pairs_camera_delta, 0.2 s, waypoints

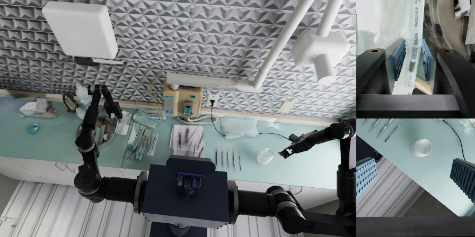R 547 152 994, 1 32 95, 81 -56 18, 84. L -457 15 1496, -2 56 83, -100 -5 0, 21. Camera 1298, 2 -56 -83

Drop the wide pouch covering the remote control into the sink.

R: position x=+0 y=+0 z=+0 rotation rx=-0.1 ry=+0.0 rz=+0.0 | L: position x=-2 y=+1 z=+2 rotation rx=+0.0 ry=+0.9 rz=+1.1 grip=+2
